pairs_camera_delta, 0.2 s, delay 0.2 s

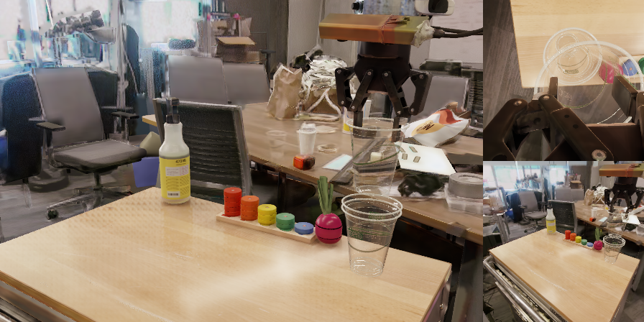R 205 -42 705, 0 96 27, -81 -15 56, 56. Camera 384, 0 -96 -27

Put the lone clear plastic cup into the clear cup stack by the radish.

position x=+2 y=-2 z=+5 rotation rx=+0.2 ry=+0.1 rz=+0.2 grip=+1
